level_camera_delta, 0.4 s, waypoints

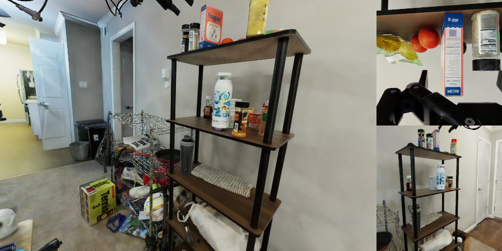R -23 -310 670, 74 42 52, -58 0 82, 88. Camera 167, 1 22 98, 100 -4 0

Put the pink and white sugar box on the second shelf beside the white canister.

R588489560509508487481
